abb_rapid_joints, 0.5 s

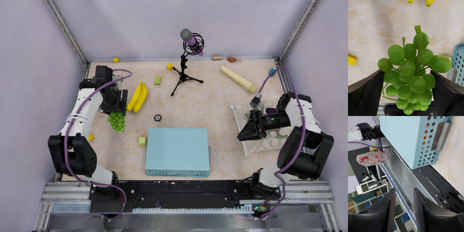R joints -20 87 62 -93 -57 -37, 180 -231 182, 3 88 -48, 5 -48 -88, 25. L joints -3 88 79 -62 1 1, 312 292 158, 31 -3 -95, -7 -100 1, 66. Camera -159 13 964, 48 3 -87, 0 -100 -3
T_ROB_R: MoveAbsJ [-19.9,86.9,61.7,-93.0,-56.5,-37.5], vmax, fine, tool0;
T_ROB_R: g_MoveTo 24.7;
T_ROB_L: MoveAbsJ [-2.7,87.9,79.0,-61.6,1.0,1.3], vmax, fine, tool0;
T_ROB_L: g_MoveTo 66.1;

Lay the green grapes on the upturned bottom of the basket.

T_ROB_R: MoveAbsJ [-19.8,87.0,61.7,-93.9,-56.6,-37.5], vmax, fine, tool0;
T_ROB_R: g_MoveTo 24.3;
T_ROB_L: MoveAbsJ [-33.5,89.0,79.2,-66.4,-7.4,-27.5], vmax, fine, tool0;
T_ROB_L: g_MoveTo 25.8;
